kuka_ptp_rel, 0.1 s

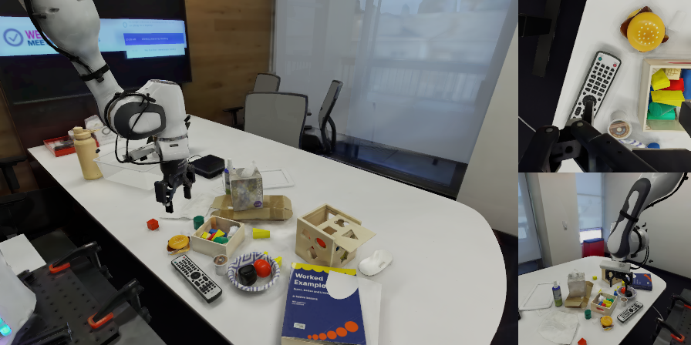R joints 36 17 -27 -146 22 158 62, 443 41 212, -3 1 -100, 96 28 -2, 81. Camera 34 -595 659, 70 57 -43, 63 -78 -1

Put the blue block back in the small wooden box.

PTP_REL {A1 -0.03, A2 -0.07, A3 0.07, A4 -0.01, A5 0.07, A6 0.03, A7 0.07}
GRIP(79.7)
